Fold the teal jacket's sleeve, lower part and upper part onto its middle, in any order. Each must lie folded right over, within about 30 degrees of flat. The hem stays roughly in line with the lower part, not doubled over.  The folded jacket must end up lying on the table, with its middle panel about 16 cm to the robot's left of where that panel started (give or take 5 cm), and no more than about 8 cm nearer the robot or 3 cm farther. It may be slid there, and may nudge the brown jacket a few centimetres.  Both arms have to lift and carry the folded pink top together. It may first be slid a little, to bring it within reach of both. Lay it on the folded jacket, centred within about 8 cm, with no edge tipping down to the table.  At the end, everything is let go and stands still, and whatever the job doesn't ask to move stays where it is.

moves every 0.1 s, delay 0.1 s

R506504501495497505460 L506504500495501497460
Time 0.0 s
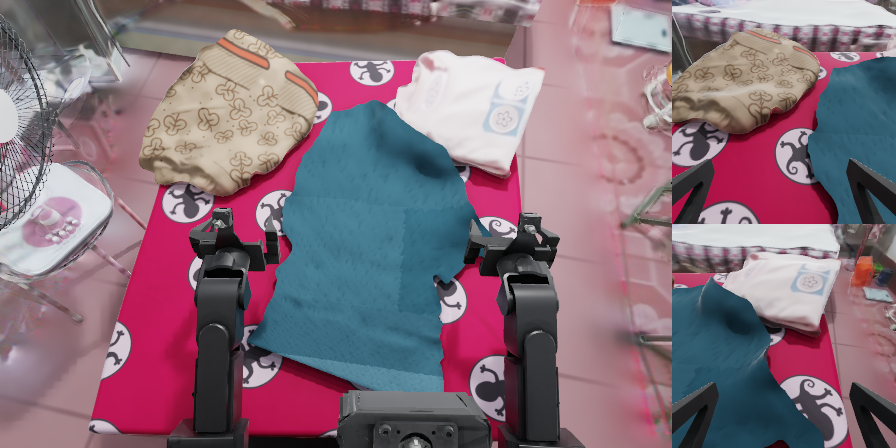C563 R579676343504535593600497497099e588689227 L462676345502534594600499498099e450690230

R510509503489494509460 L512509499489503494460
R523507506488495508460 L516505502489503493460
R525505509489495509460 L518502504490503493460
R523509508488495508460 L520504503489504492460
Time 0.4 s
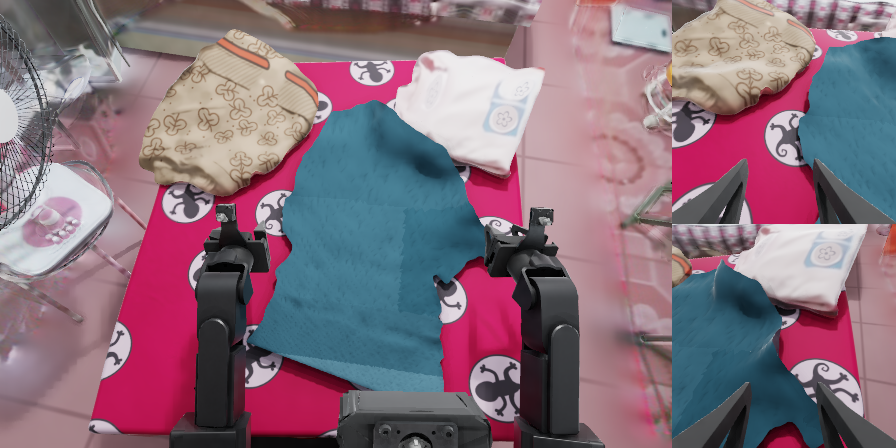C563 R581680343486550585599515507032e593687230 L466680345509550586599490496032e451690233

R522512507487495509469 L518507503489504493469
R522511508488496509489 L517508503489503493489
R523511508488496509500 L518510503487503492500
R520513507487495510500 L519509503488504492500
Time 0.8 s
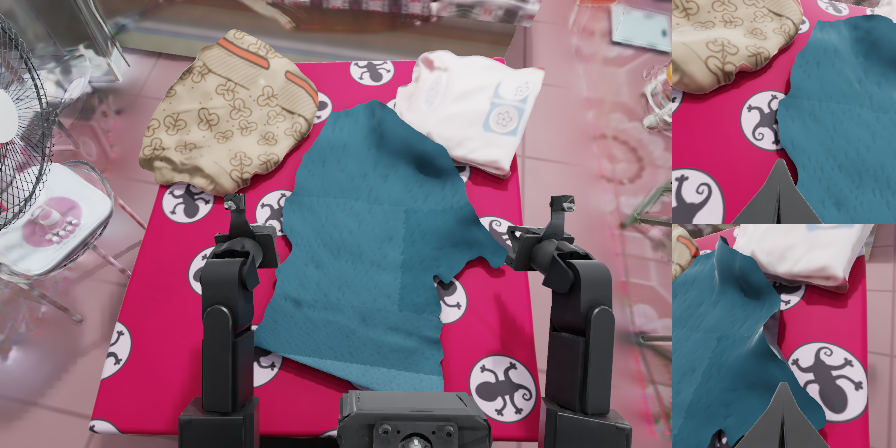C563 R585684343471560575595530512000e600685235 L471683344517561577598480494000e454690238

R522514507487495509500 L518509504489504493500e498498519
R519515507487495509500 L517511502488503493500e495497518
R518517507486496509500 L516513502487505494500
R514518506486495510500e527482516 L510513502487504494500
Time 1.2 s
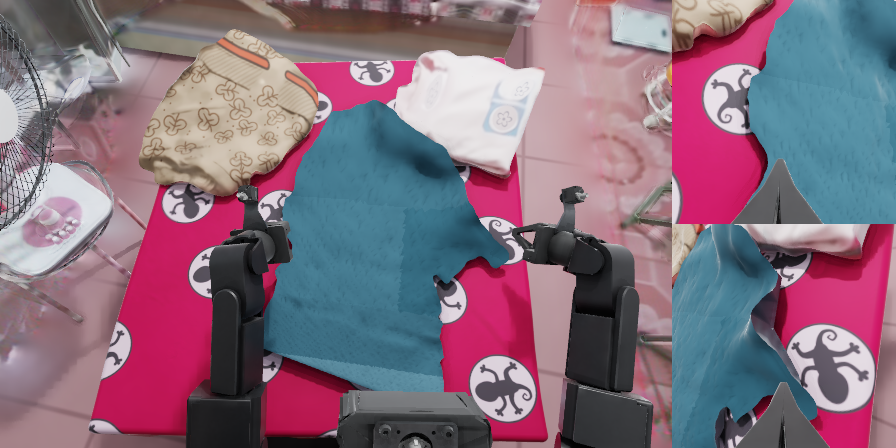C563 R589689344454567559587547514000e607681241 L479687344529571564594467494000e455690244

R511519505487495511500e530480516 L508514503488503494500
R510523501485494507500 L507516502488503494500e487495515
R503521501487495508500 L503516502489502495500e481494514
R499514503491497506500e517485513 L499513502492503499500
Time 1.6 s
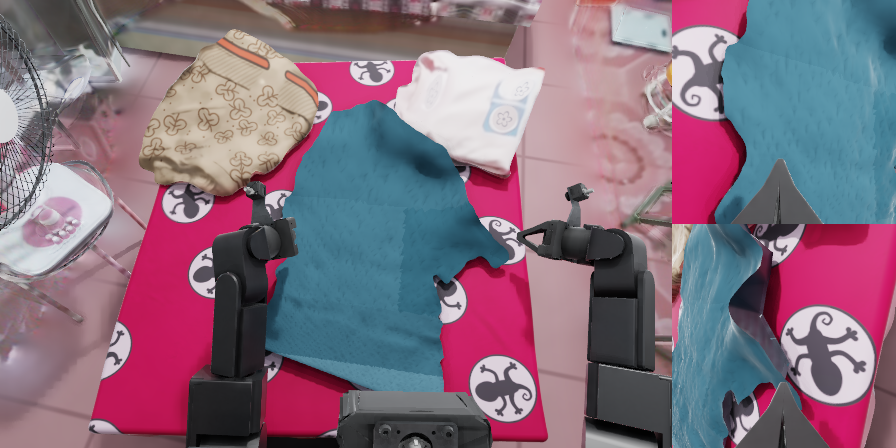C563 R593696345438567542576564511000e616674247 L484692344540578549590456497000e454688250

R499512503491497506500e521482512 L499510501492502498500
R505512499491495503500 L502509501492502497500
R506510502492497504500 L500508502493502497500e479493511
R500509501493497504500e513485512 L498507502494501497500e474491510
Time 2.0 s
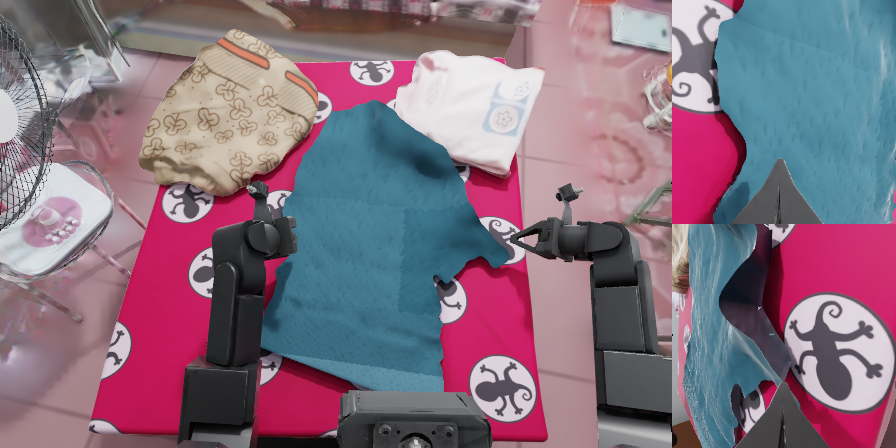C563 R591699345430564531569572508000e621670252 L486696344547579539586449500000e450687253

R500509502491496506500e516481517 L492509501492503500500
R506511499487494506500 L499508500489503495500
R508507503491498505500 L499506503493502497500e482491513
R504506503496501501500e508490508 L498503503e482492508
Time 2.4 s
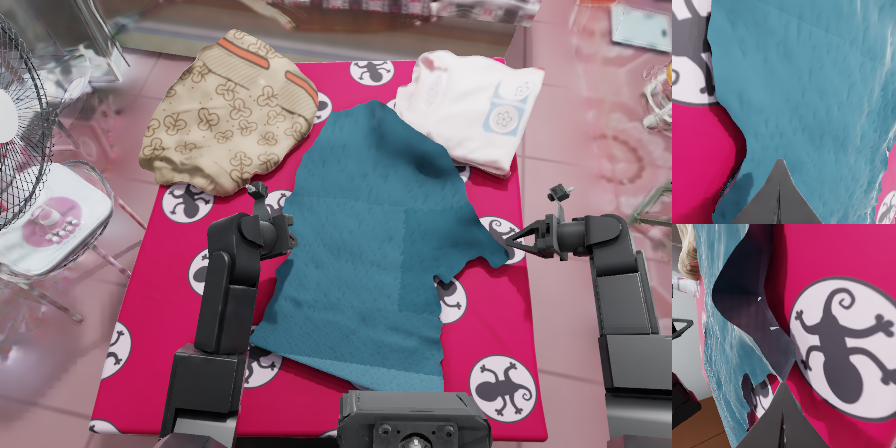C563 R591701345422560520561579503000e623666256 L486698344553580529583444503000e443684257

R502504500e508491503 L493503500499501503500
R506503499499499497500 L498501501
R506499502
R505499502
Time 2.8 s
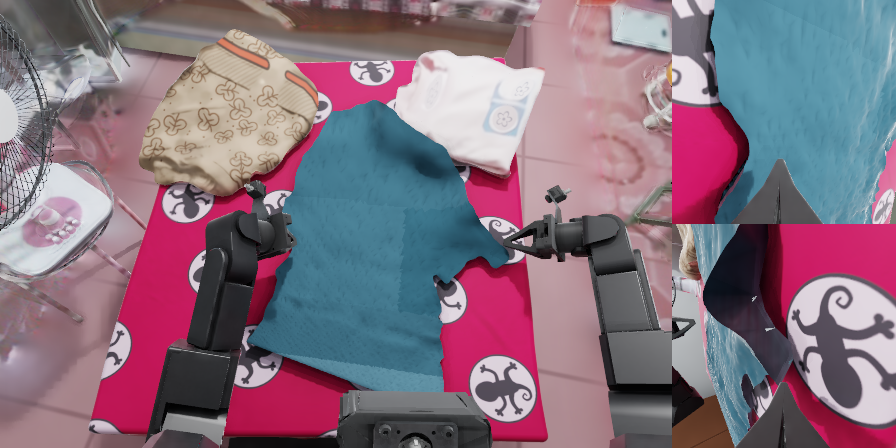C563 R589702345421559519561580503000e624665257 L484699344551581528584446503000e440683258

R505500501
R503500500
hold
hold
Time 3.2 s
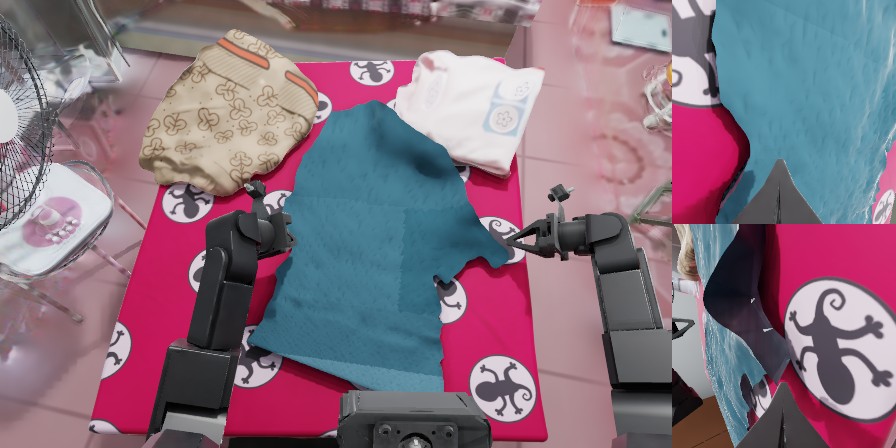C563 R591702345422560519561579503000e625664258 L483699344551581528584446503000e440683258

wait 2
L500503500
L500506500
L500506499e484493502
L500507498e479491503
L493509498500501504500
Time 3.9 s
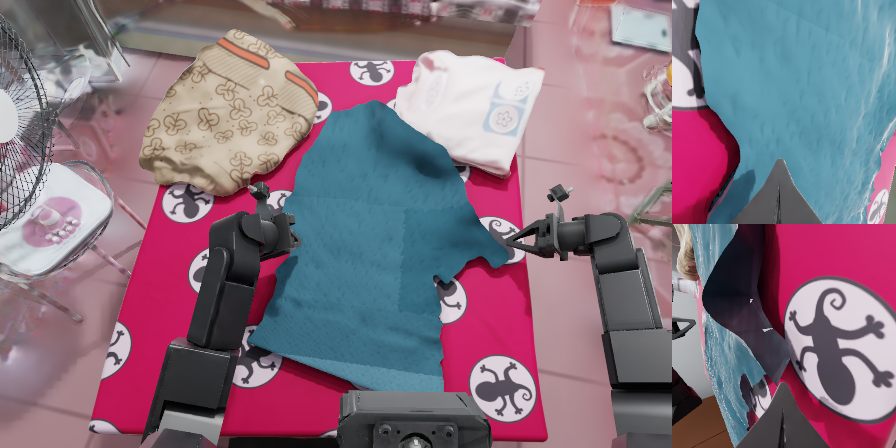C563 R590702345422560519561579503000e625664258 L485700344553580528583445503000e438682259

L496505500
L500506499
L500507500e486493503
L500507499e482491504
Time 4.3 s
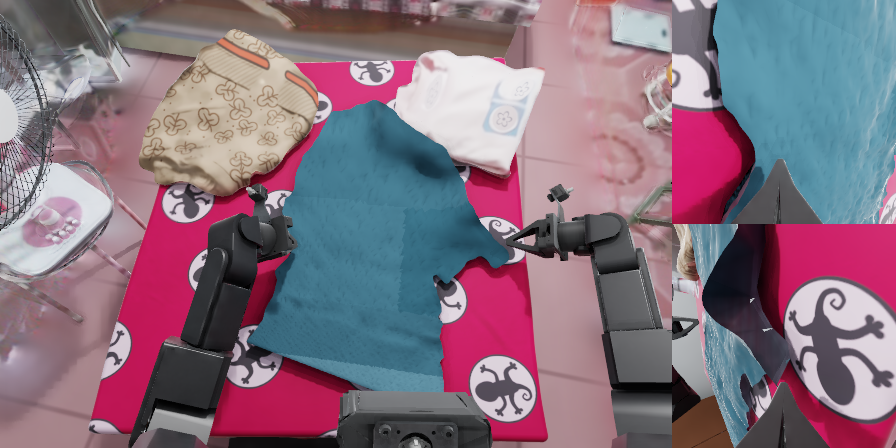C563 R591702345422560519562579503000e625664258 L486702344553580528583444503000e434680259

L492509499500501504500
L495507500
L500506499
L499507498e491495501
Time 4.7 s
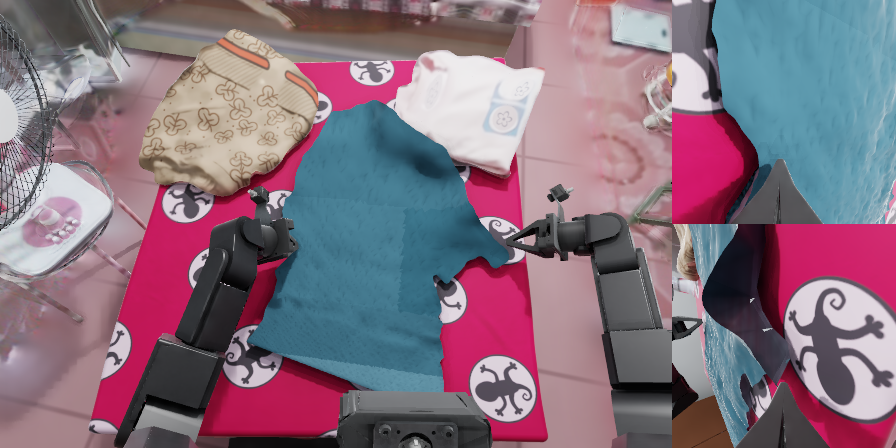C563 R591702345422560519562579503000e625664258 L484705344551582528585447502000e430678260

L500509498e490495501
L494508499
L494510499
L494513498
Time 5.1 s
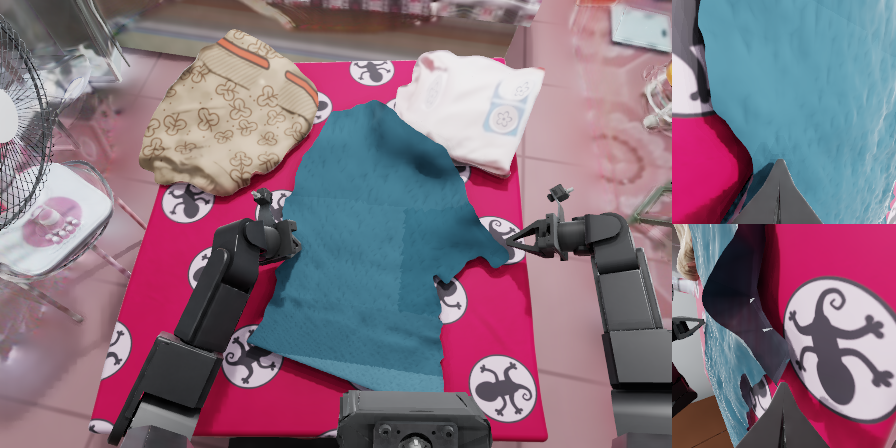C563 R591702345422560519562579503000e625664258 L485706345552581529584446500000e429677261

L500500500500500500500
L500500500
hold
hold
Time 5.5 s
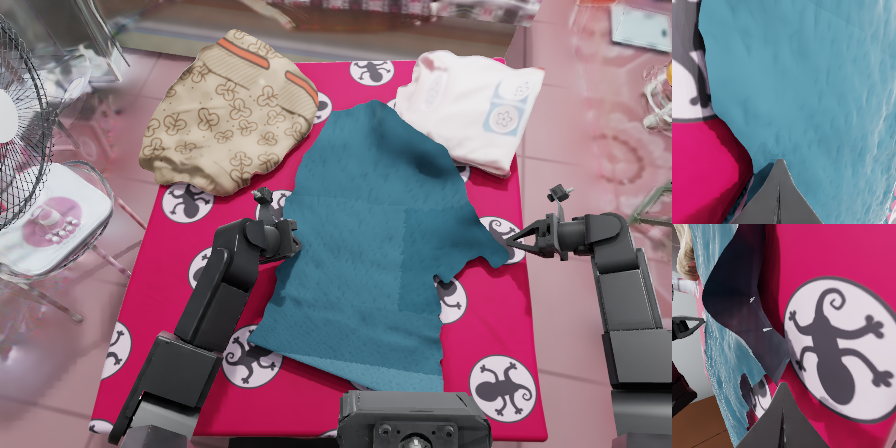C563 R591702345422560519562579503000e625664258 L485706345552580529584446500000e429677261

hold
R499506501 L499510496
R498512502 L499520493
R497515502 L498527490
R496514502e505492507 L496532485496499500500
R492512502e506490508 L495535483495499501500
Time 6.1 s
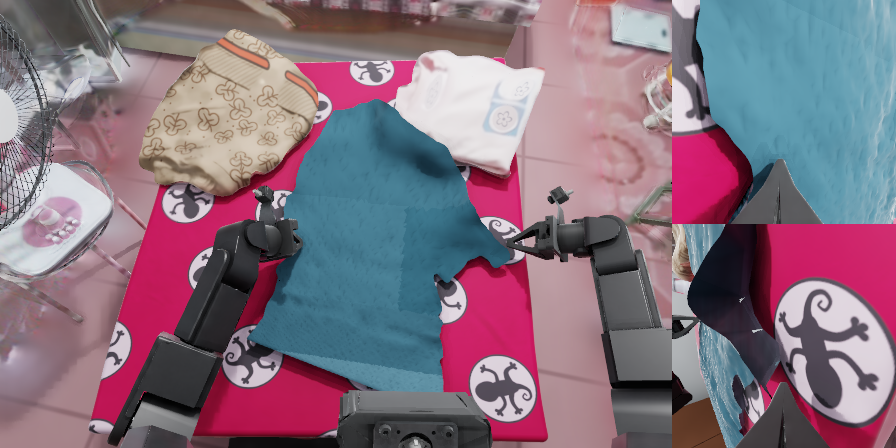C563 R589705347422558520560580503000e625663259 L486706347553578534584445495000e429678261

R500509498 L494535482493499501500
R506507500 L493538480491498501500
R503509499 L492540479491498501500
R502511499498502500500e505493504 L492543478491498502500
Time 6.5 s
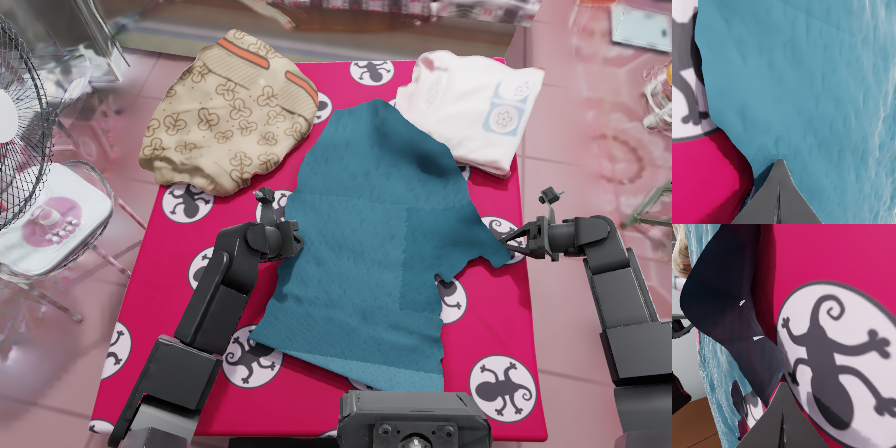C563 R588707347422560519562579505000e627661261 L487707347554576535583445493000e429678260

R500511499497502501500e505492505 L491545477490498502500
R502514496496500498500 L492548475489498502500
R501514497497501499500 L491550474488497502500
R501513496 L490551473488497503500
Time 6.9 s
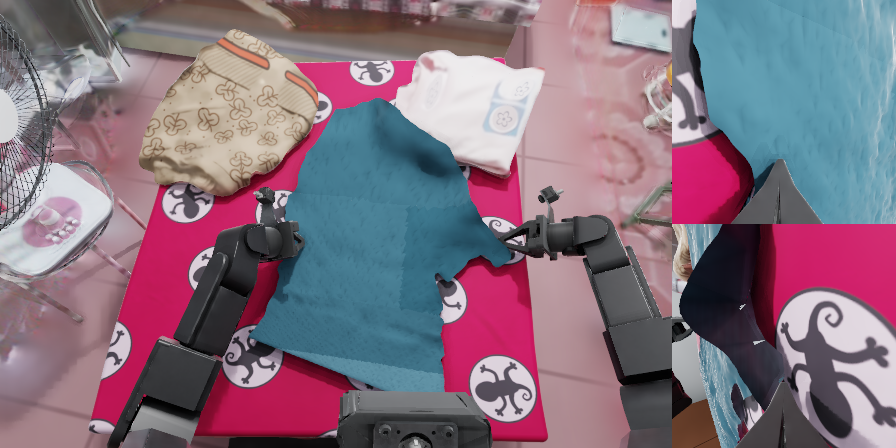C563 R588707348422559520561579505000e628659262 L487707348555575537583444491000e429678259

R501513496497501500500 L489550473487497503500
R501512496497501500500e501498502 L489550473487497503500
R501512496497501500500e501498501 L489550473487497503500
R501512495497500499500 L489550473487497503500
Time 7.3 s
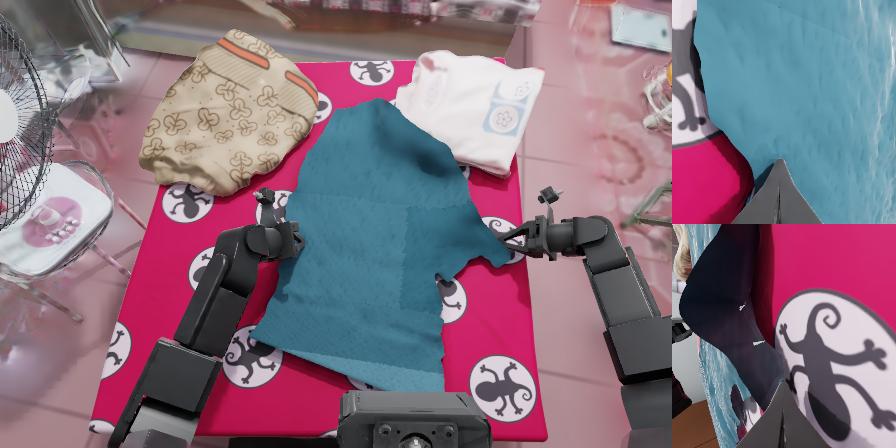C563 R588708348422559520561579505000e628658263 L487707348555575538582444491000e429678259

R501511495497501499500 L489550473487497503500
R501511495496501499500 L489550473487497503500
R501510496497501499500 L489550473487497503500
R500509496 L489550473486497503500
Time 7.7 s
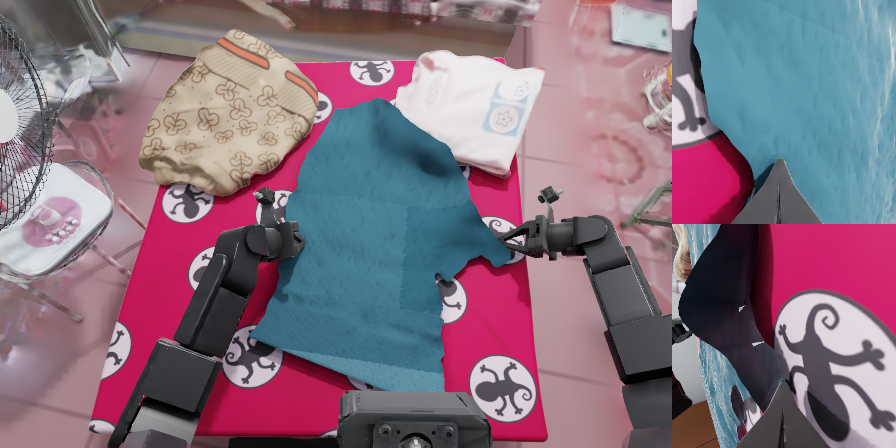C563 R588708348422559520561579504000e628658263 L487707348555575538582444491000e429678259

R500510495 L489550473486497503500
R504507495 L489550473487497503500
R507505495 L489550473487497503500
R509504495 L489550473486497503500
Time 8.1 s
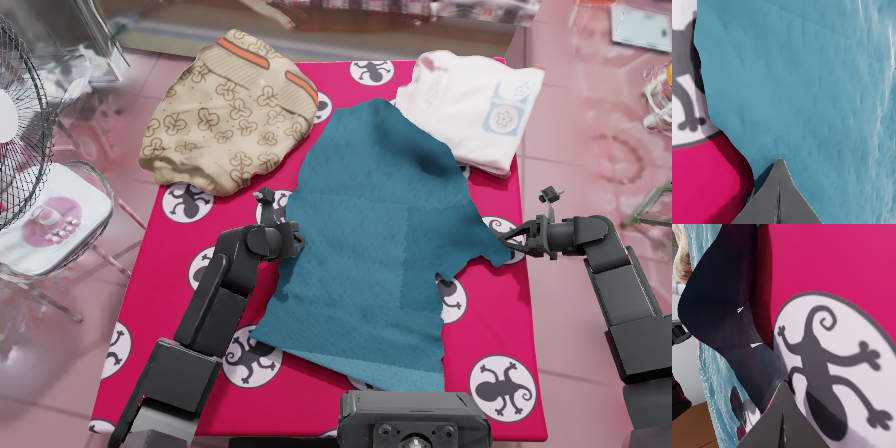C563 R589708348422559521561579504000e629658263 L487707348555575538582444491000e429678259

R509503496498502500500 L489550473486497503500
R508502496 L489550473486497503500
R505504496e506493500 L489550473486497503500
R503508495e505494501 L489550473486497503500
